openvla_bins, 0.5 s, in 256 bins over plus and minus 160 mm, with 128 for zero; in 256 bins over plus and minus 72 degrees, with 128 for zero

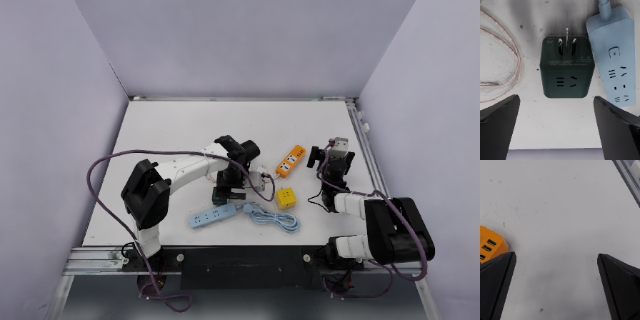R 341 -15 901, 24 -68 70, 97 16 -18, 84. L -62 99 834, -1 52 85, -5 85 -52, 80. Camera 853, 0 -52 -86

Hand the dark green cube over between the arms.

128 128 128 128 128 128 232 131 137 133 129 130 128 223
